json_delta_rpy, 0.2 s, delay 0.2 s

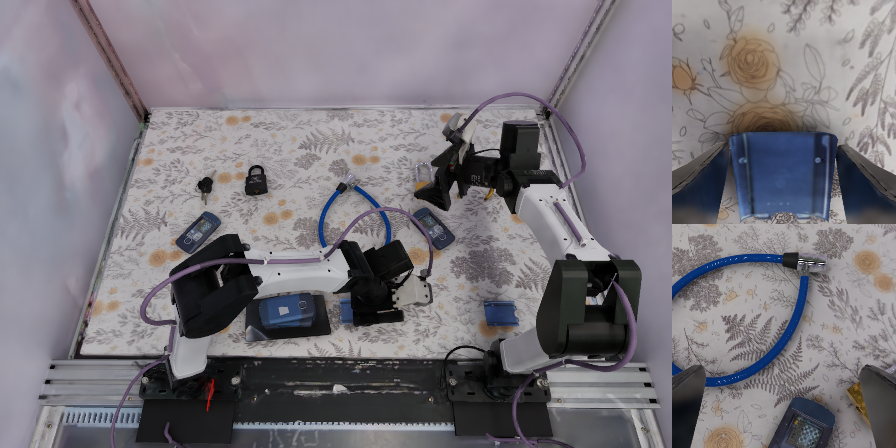R 370 -174 206, 43 83 -35, 89 -46 -1, 85. L 152 -56 24, 2 -33 -94, -100 -3 -1, 58. Camera -176 -5 950, 50 2 -86, 1 -100 -2

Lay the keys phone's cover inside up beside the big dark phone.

{"left": {"position": {"x": -0.6, "y": 0.0, "z": 0.1}, "grip": 0.20}}
